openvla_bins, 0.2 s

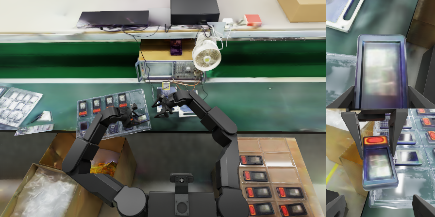R -46 17 1135, -84 45 31, -23 -80 55, 70. L -149 64 1154, 69 20 69, 33 76 -56, 53. Camera 1860, -3 -56 -83

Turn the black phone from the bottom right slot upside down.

125 130 129 128 128 128 179 130 128 127 128 131 132 108
